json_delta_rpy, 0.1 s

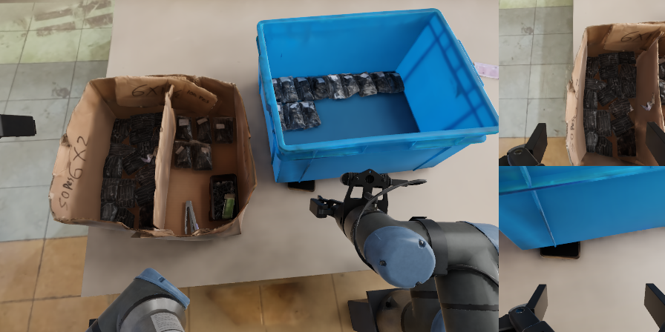R 287 -182 175, 50 -11 -86, -16 -99 3, 87. L 372 407 433, 49 1 -87, -1 -100 -2, 88. Camera 118 73 836, 38 -7 -92, -9 -99 4

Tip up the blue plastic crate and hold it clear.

{"right": {"position": {"x": -3.1, "y": 3.4, "z": -4.0}, "rotation": {"roll": 0.3, "pitch": -0.8, "yaw": -0.1}}}
